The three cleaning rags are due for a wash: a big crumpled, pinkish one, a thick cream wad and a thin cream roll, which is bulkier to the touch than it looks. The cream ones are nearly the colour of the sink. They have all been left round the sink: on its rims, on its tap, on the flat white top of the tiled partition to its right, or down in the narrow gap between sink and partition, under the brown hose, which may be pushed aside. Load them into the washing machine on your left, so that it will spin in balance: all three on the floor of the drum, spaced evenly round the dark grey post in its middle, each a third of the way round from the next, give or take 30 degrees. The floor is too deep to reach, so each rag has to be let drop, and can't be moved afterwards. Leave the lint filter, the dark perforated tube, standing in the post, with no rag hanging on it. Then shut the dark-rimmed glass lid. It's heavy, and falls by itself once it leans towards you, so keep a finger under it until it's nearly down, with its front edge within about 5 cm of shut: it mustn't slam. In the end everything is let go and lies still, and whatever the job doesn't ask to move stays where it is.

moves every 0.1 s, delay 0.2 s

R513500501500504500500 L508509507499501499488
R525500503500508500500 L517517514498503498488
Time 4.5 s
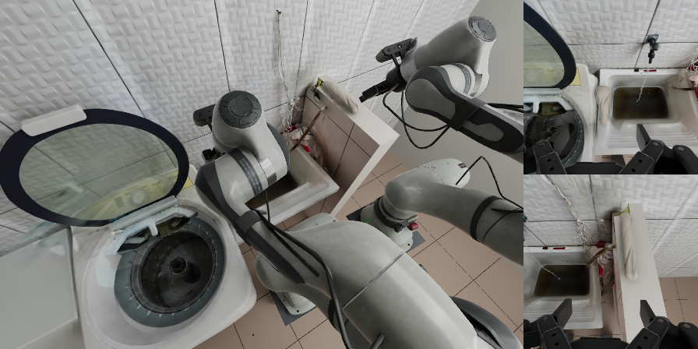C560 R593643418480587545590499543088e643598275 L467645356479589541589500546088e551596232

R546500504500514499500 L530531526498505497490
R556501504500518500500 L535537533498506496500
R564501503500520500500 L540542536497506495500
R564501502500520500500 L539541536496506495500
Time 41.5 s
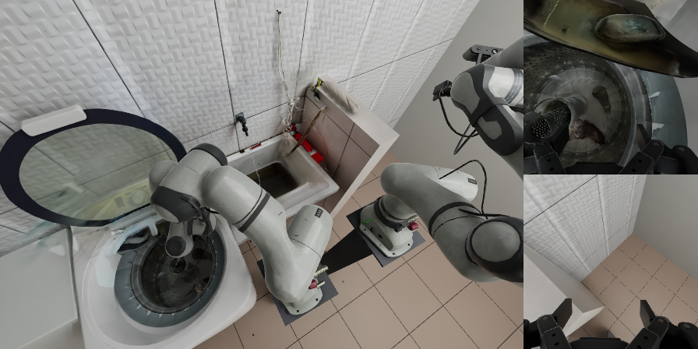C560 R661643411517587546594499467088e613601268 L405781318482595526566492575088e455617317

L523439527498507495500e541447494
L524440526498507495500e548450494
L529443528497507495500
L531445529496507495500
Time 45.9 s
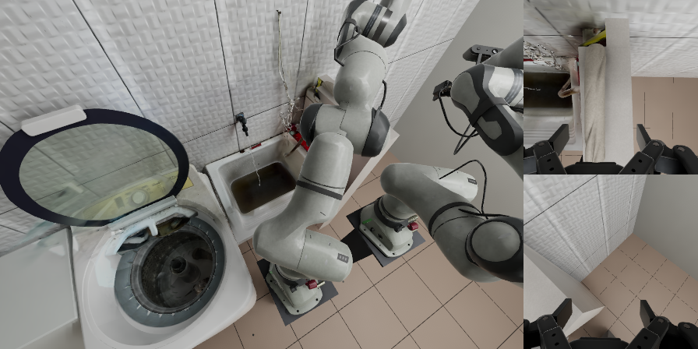C560 R661643411517587546594499467088e613601268 L593663463493599512587500549088e546611349

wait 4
L498511502
L497523504
L496532506
L496531505
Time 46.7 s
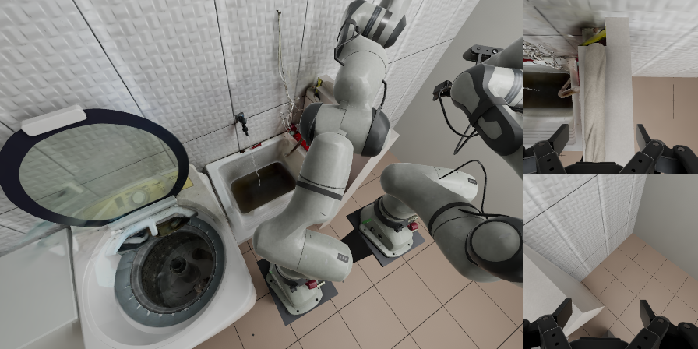C560 R661643411517587546594499467088e613601268 L593667464493599512587500548088e546610349

L498522503
L499516502
L500512502
L499513502
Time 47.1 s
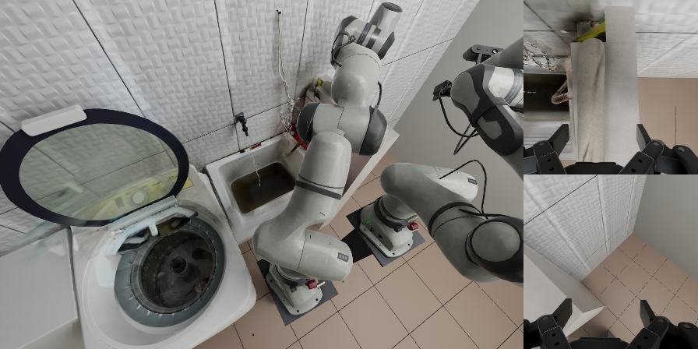C560 R661643411517587546594498467088e613601268 L591677465493599512587500548088e544610350

L499514503
L499513502
L500507501
L501502501
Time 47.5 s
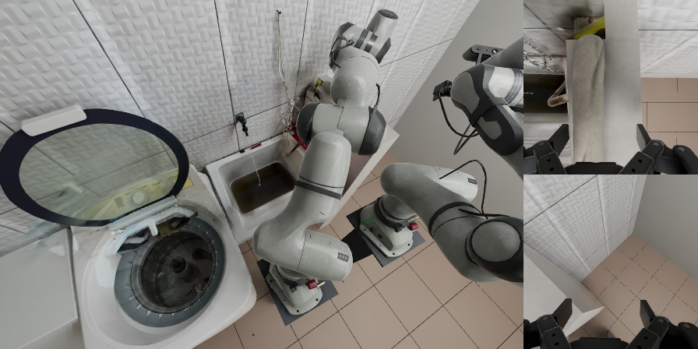C560 R661643411517587546594498467088e613601268 L591683466493599512587500548088e544611350

hold
hold
hold
hold
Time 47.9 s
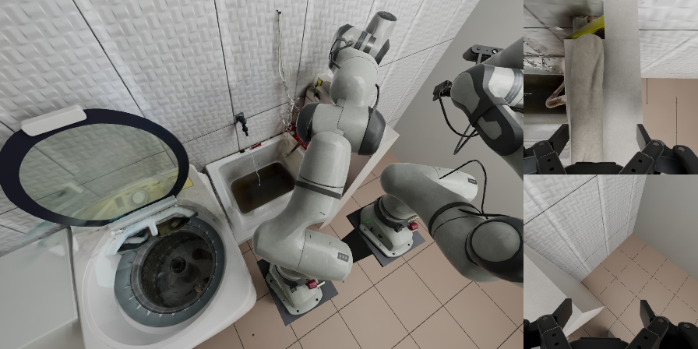C560 R661643411517587546594498467088e613601268 L591683466493599513587500549088e544611350

hold
L500503500
L500507500
L499509501
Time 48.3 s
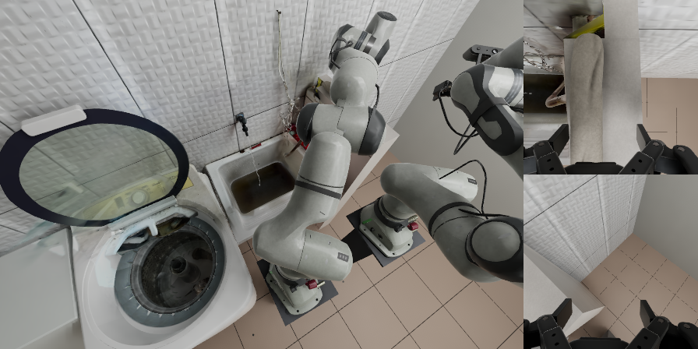C560 R661643411517587546594498467088e613601268 L591683466493599512587500549088e544611350

L500508502
L500504501500500500460
L500501500500500500460
L500500501500500500460
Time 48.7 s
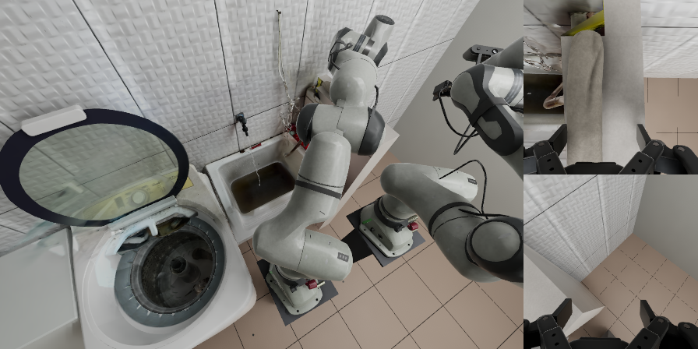C560 R661643411517587546594498467088e613601268 L591686466493599512587500549085e544612351

L500500501500500500460
L500500500500500500460
L500500500500500500460
hold
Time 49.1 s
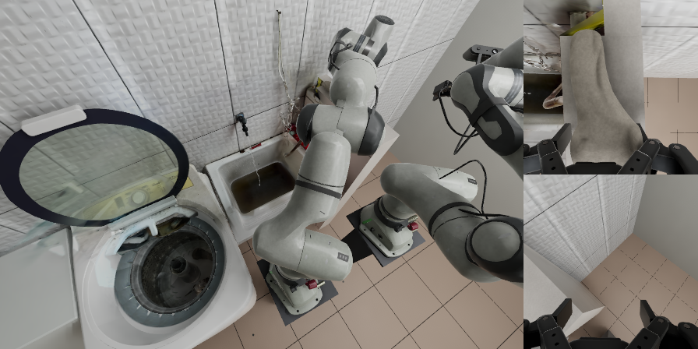C560 R661643411517587546594498467088e613601268 L591686466493599512587500549083e544612351

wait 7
L501486496501500499490
L502473492501500497490
L502459487502501496490
L501457486502501496490
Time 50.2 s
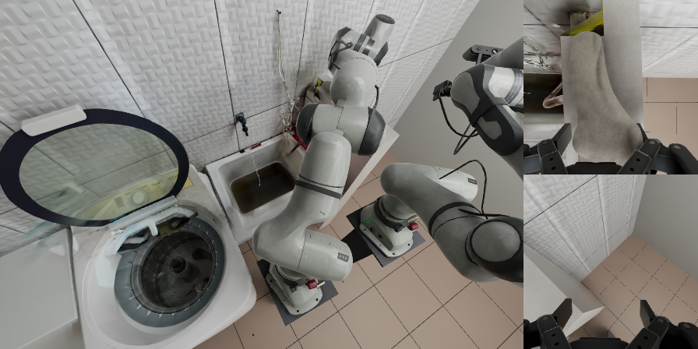C560 R661643411517587546594498467088e613601268 L591683466494599513587499549083e544610350

L499460484501501496490
L497461482500501496490
L479471475497501495490
L465480469495502493490
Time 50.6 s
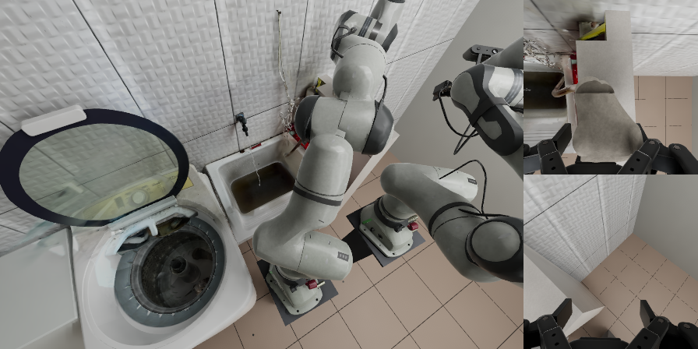C560 R661643411517587546594498467088e613601268 L591663459501599515588492547083e539596340

L450496464492503492490
L447505464491503493490
L447511464490503494490
L448510464491503494490
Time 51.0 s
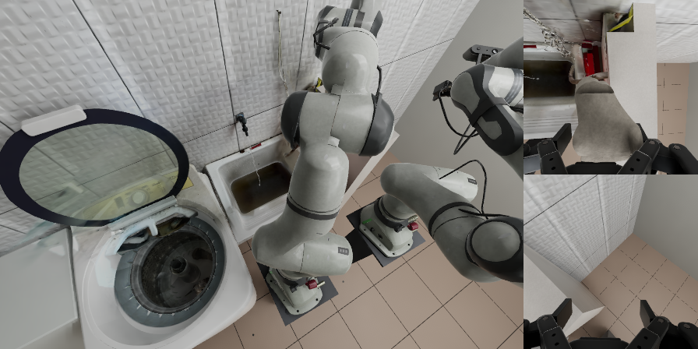C560 R661643411517587546594498467088e613601268 L572659445510599504588489546083e529585330

L447510463493502494490
L448513462494502495490
L449516463495502496490
L450517464496502497490
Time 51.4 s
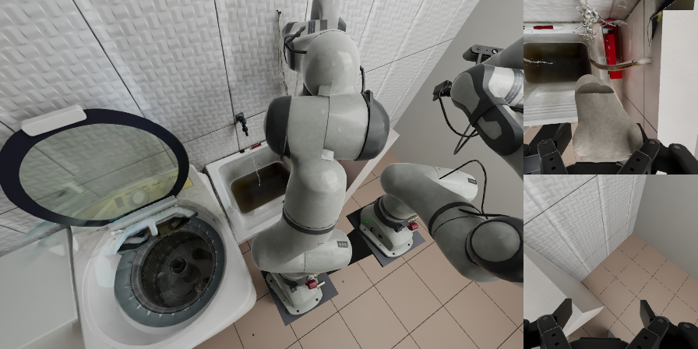C560 R661643411517587546594498467088e613601268 L552664432517598493589488545083e523579321

L450518463497502498490
L451518462497502498490
L451520463
L451521464499501499490
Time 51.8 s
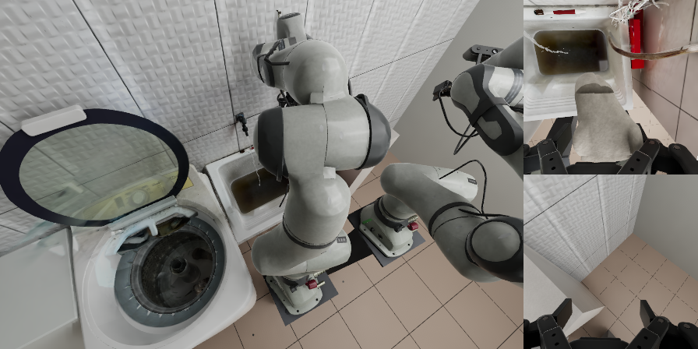C560 R661643411517587546594498467088e613601268 L530671417521597486589487543083e518575311

L451522464
L451522463499501499490
L451523463
L451523463
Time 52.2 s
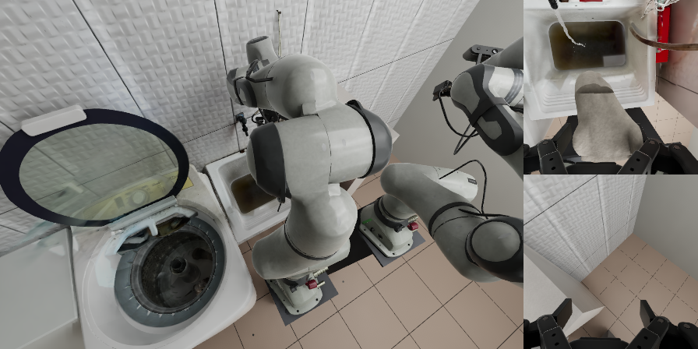C560 R661643411517587546594498467088e613601268 L506681400523596484589486543083e516572303

L451523464
L451522463501502501490
L450521463
L451521462
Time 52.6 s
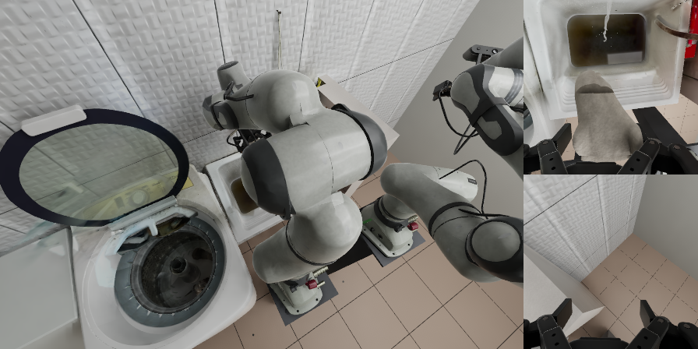C560 R661643411517587546594498467088e613601268 L485691384523596484589485542083e513571298

L451520462501501502490
L451520462502502502490
L452520462503502502490
L452519462503502502490
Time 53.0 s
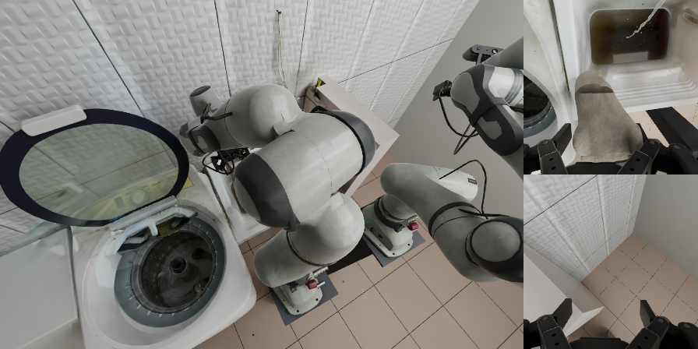C560 R661643411517587546594498467088e613601268 L467699370522596485590486541083e510571296

L452519462503502503490
L453518462503501504490
L453517461504501504490
L453516461504502504490
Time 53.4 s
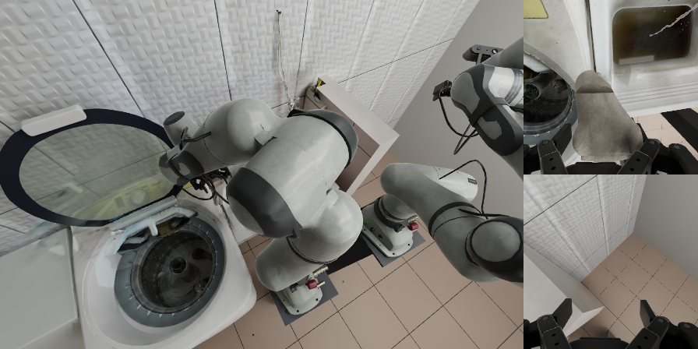C560 R661643411517587546594498467088e613601268 L445707352518598490591487539083e506572295

L453516461504502504490
L452516461504502504490
L452516461505502504490
L452515461506502504490
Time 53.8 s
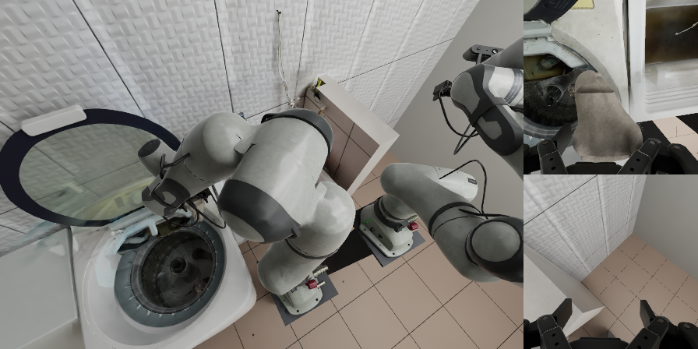C560 R661643411517587546594498467088e613601268 L427713337513599495592489537083e500573295

L453515461506502505490
L453515461505502504490
L453516462505502504490
L452516463506502504490
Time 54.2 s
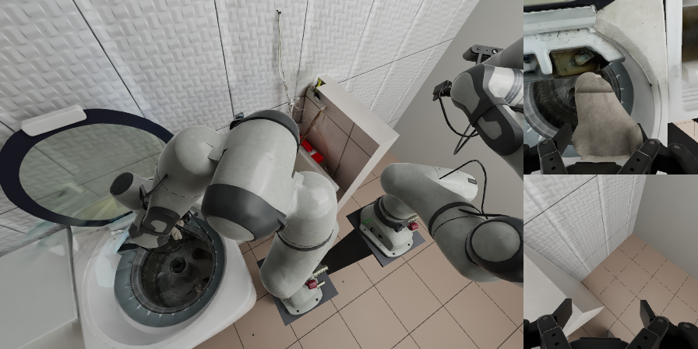C560 R661643411517587546594498467088e613601268 L408719319507600503593493535083e491576297

L452516462506502505490
L453515462506502504490
L452515464506502504490
L452515464507502504490
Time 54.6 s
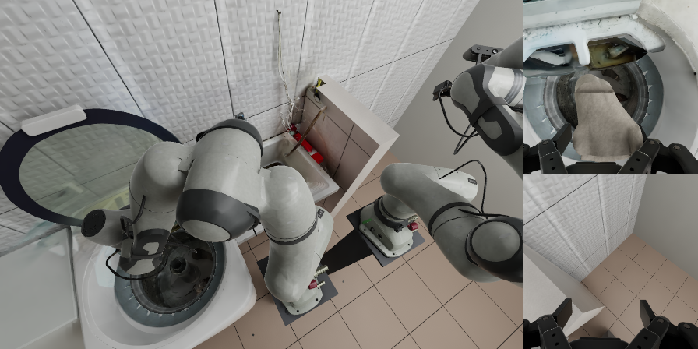C560 R661643411517587546594498467088e613601268 L386726299500599511595497532083e476584298

L457514468506502504490
L463512473505502503490
L473508484504502502490
L480506489503501501490
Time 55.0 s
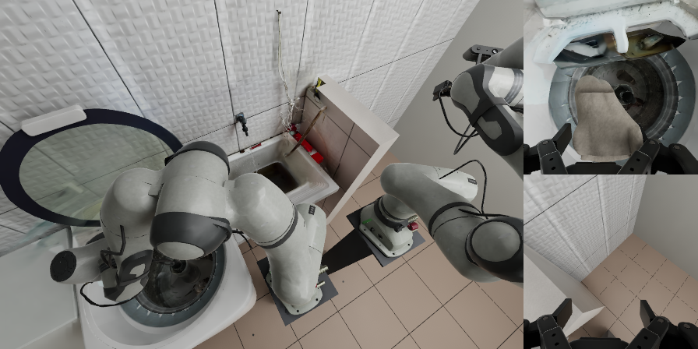C560 R661643411517587546594498467088e613601268 L369732284494598519595500531083e464593293

L491503496
L497501502
L500500505
L500500503
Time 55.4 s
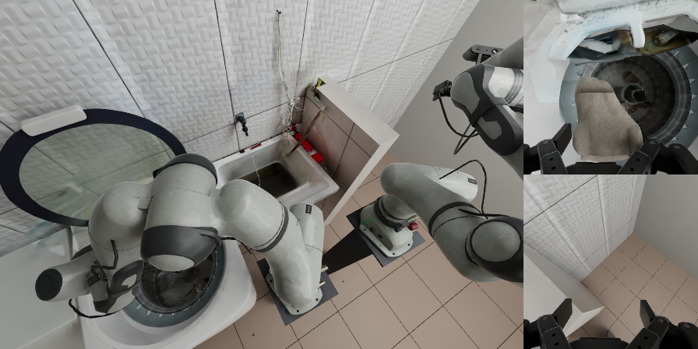C560 R661643411517587546594498467088e613601268 L364734281493598521595500530083e460597291

hold
hold
hold
hold
hold
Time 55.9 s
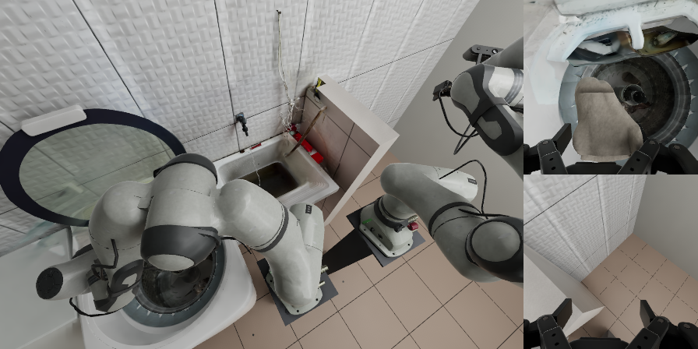C560 R661643411517587546594498467088e613601268 L364734282494597521595500530083e459597291

hold
L499513500
L498526501
L496543501501500501490
L494550502
L494551502
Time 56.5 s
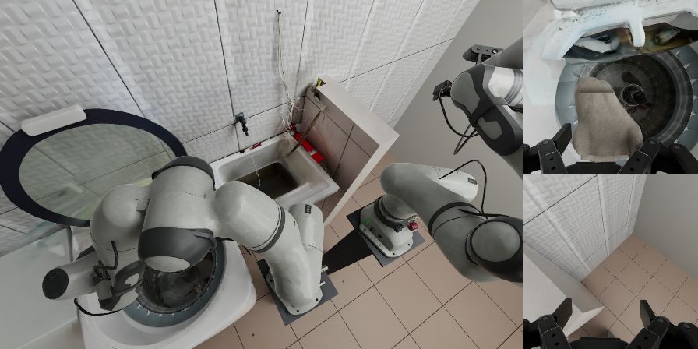C560 R661643411517587546594498467088e613601268 L364740282494597522595499530083e456601291

L494550502
L493549503501501501490
L494550502e481539489
L494551502502500501490
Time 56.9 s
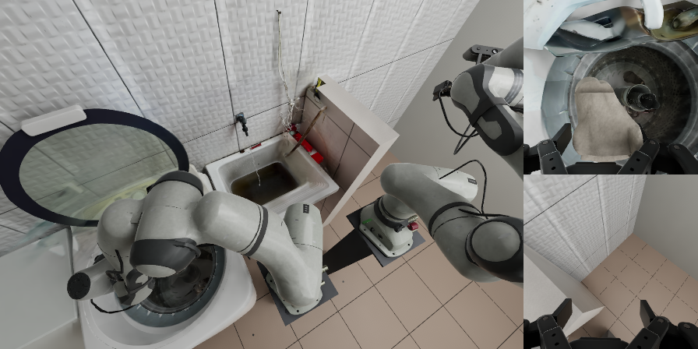C560 R661643411517587546594498467088e613601268 L363764283493597523596500529083e447616289

L494550502
L493543505
L491537510
L490529516
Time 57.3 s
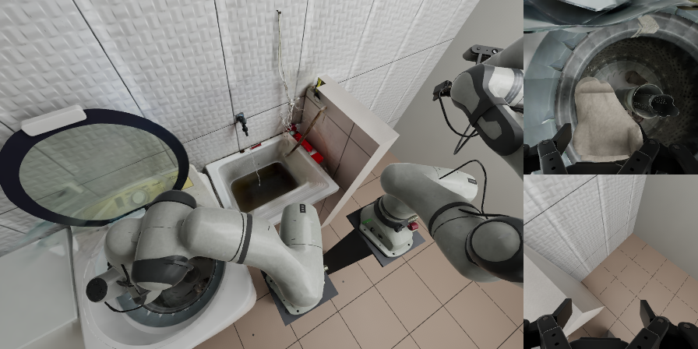C560 R661643411517587546594498467088e613601268 L361782284493597524596499530083e441630286

L490527517
L491521515
L493517511
L496508504
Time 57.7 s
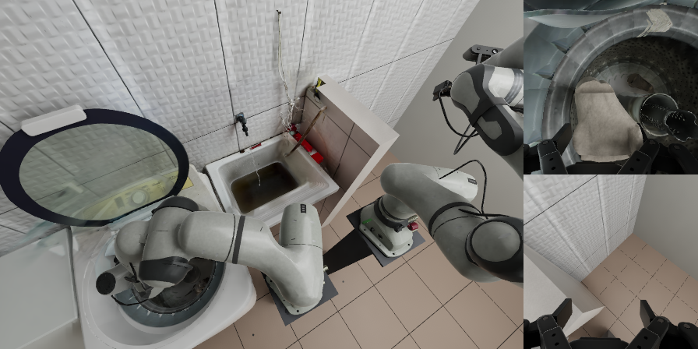C560 R661643411517587546594498467088e613601268 L358795291492597525596500530083e439643289

L498503500
hold
hold
hold
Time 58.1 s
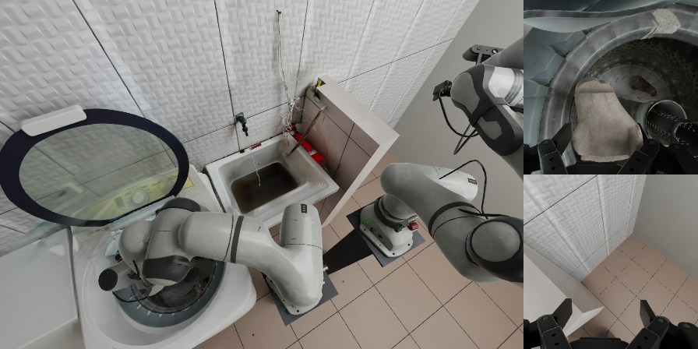C560 R661643411517587546594498467088e613601268 L356797292492597524595500530083e439647290

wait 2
L501500500500500500514
L500500500500500500505
L500500500500500500505
hold
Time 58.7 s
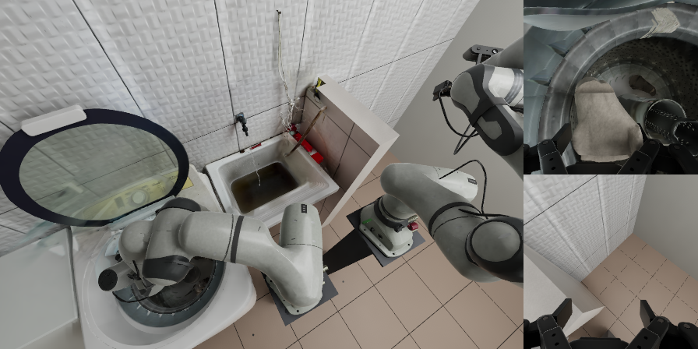C560 R661643411517587546594498467088e613601268 L357797292492597524596500530087e439647290

hold
hold
hold
hold
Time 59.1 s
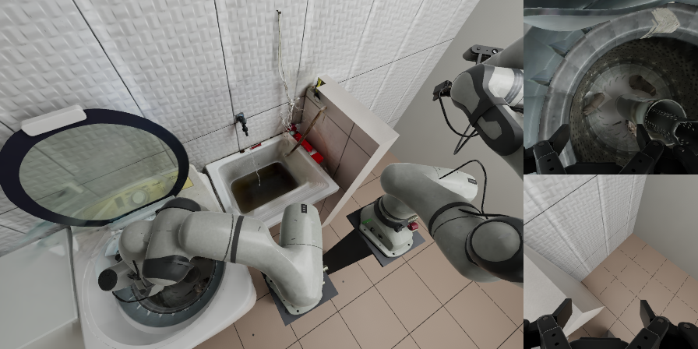C560 R661643411517587546594498467088e613601268 L357797292492597524596500530088e439647290

hold
hold
hold
hold
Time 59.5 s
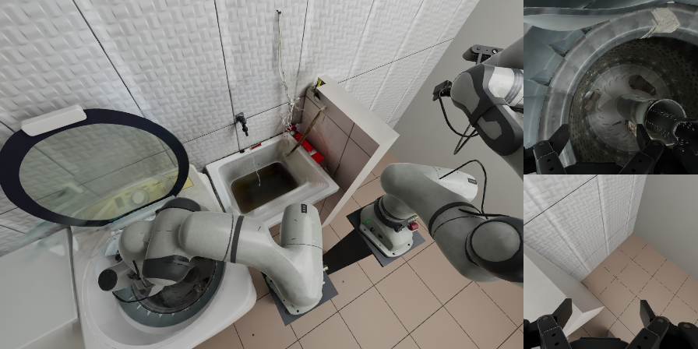C560 R661643411517587546594498467088e613601268 L357797292493597524596500530088e439647290

hold
hold
hold
hold
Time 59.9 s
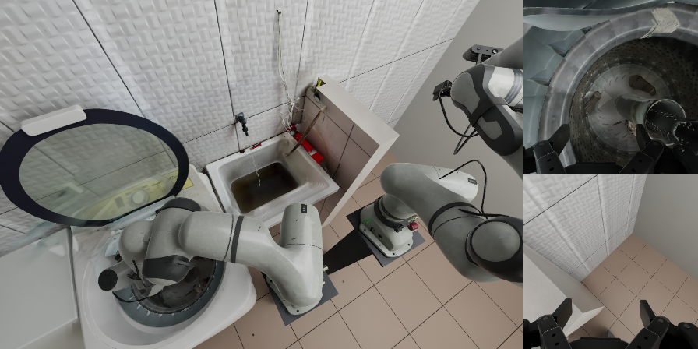C560 R661643411517587546594498467088e613601268 L357797292492597524596500530088e439647290

hold
L502486500501496499468
L503473500501493498468
L506449499502489496471
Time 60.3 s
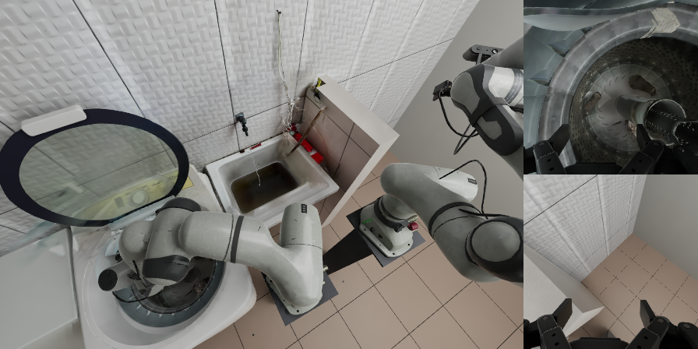C560 R661643411517587546594498467088e613601268 L357796292492597525595500531086e439645290

L508438499502486494480
L510432499502484493489
L510433500502484493500
L510435505502484494500
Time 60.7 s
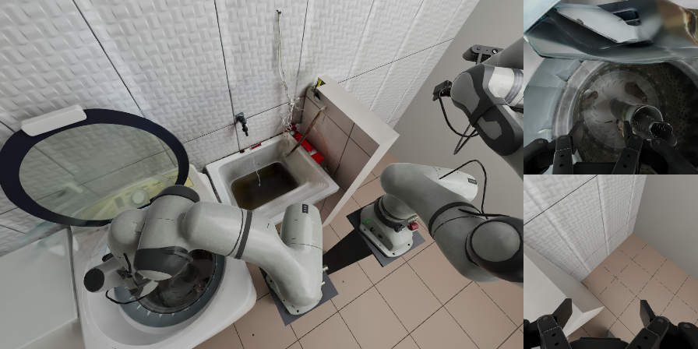C560 R661643411517587546594498467088e613601268 L358772291494596526586492550055e443626292

L511436508502484494500
L512436514502484495500
L512437517502484495500
L512438521502484495500
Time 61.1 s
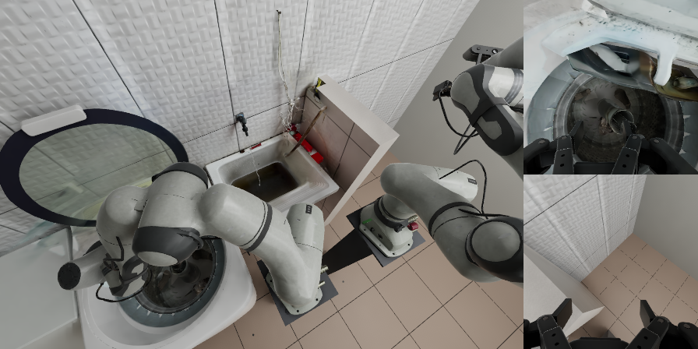C560 R661643411517587546594498467088e613601268 L361744295495596529570483569055e454606295

L512439522502485495500
L511441525502485495500e535467498
L512442527502485496500
L512442528502485496500
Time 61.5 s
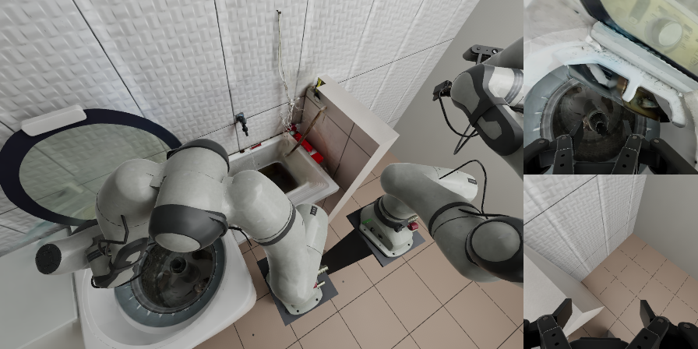C560 R661643411517587546594498467088e613601268 L365721304494595531553477581055e466592297

L512442530502485496500
L511443529502485496500
L511443528502484496500
L512443528502484496500
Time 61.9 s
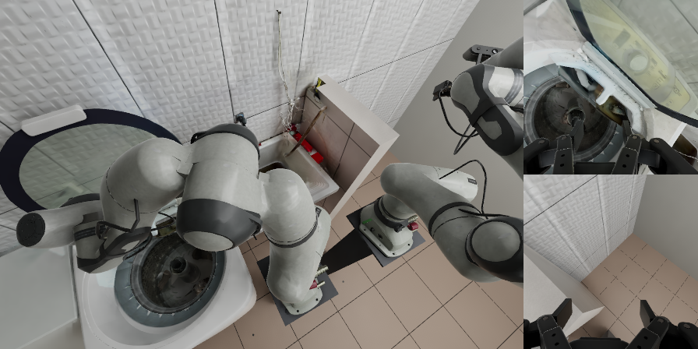C560 R661643411517587546594498467088e613601268 L369693318491594534529470591055e482580295

L511443529502485496500
L510443529502485496500
L509443529502485496500
L510442529502485497500
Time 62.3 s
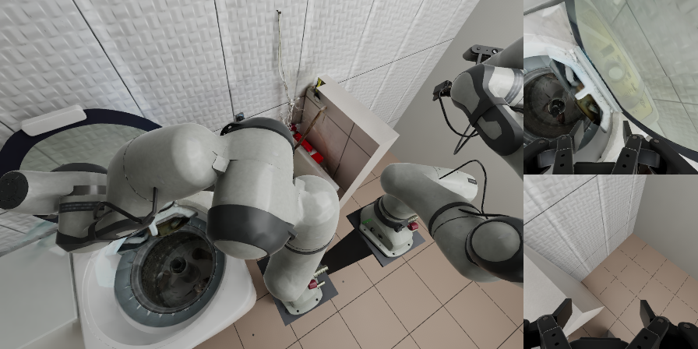C560 R661643411517587546594498467088e613601268 L374669331488593536505464593055e495574291

L510442529502485497500
L510443529501485496500
L509443529501484496500
L508443530502484496500
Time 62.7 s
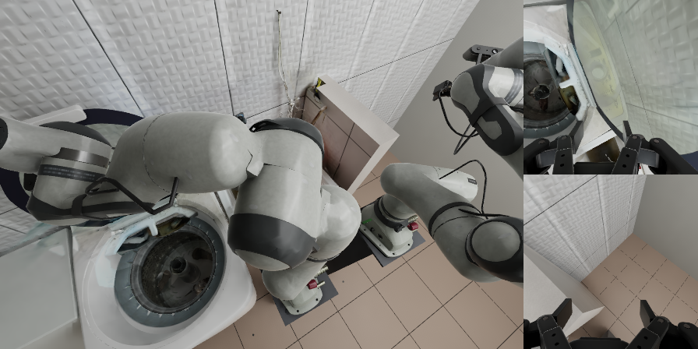C560 R661643411517587546594498467088e613601268 L378644344485592537482461590055e502572288

L508443530502485497500
L500454538501488497500
L491465547500491498500
L481486547500495498500
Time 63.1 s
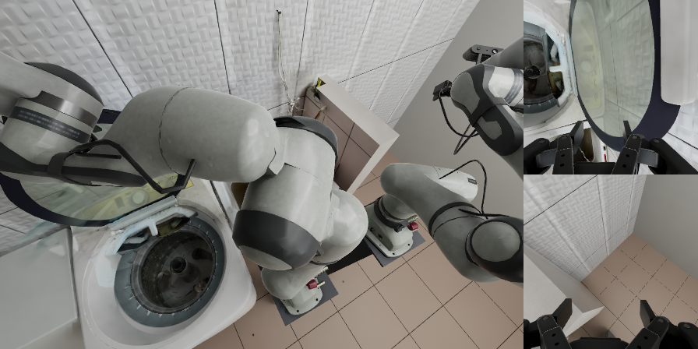C560 R661643411517587546594498467088e613601268 L381621358481591537462459582055e502572290

L478496540
L484499525
L490498518
L496498508
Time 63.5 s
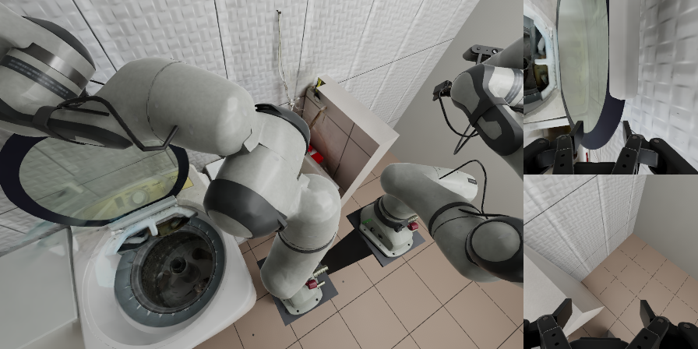C560 R661643411517587546594498467088e613601268 L375618374481591536457459581055e494575298

L498499502
hold
hold
hold
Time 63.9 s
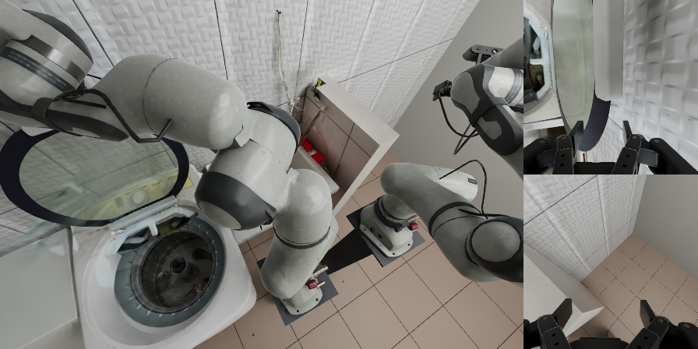C560 R661643411517587546594498467088e613601268 L373618377481591536457459581055e491577301

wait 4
L498509503
L496519507
L495525507
L497523504
L501518499
L502517497
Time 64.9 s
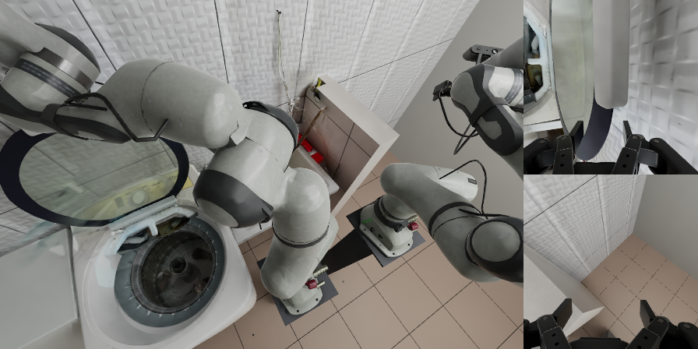C560 R661643411517587546594498467088e613601268 L372626379482592536457460581055e491577302

L505509492
L508501486
L514497475
L517497470
